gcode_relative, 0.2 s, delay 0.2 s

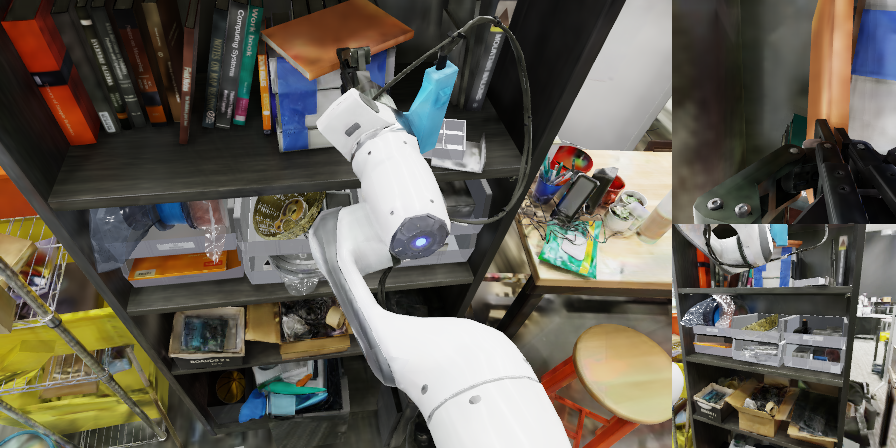R 598 70 705, 93 35 9, 8 4 -100, 5. Camera -16 3 1053, 63 8 -77, 13 -99 1

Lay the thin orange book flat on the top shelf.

G91 G1 X-24.5 Y14.8 Z11.4 A-0.8 B0.8 C-1.4 S0.0
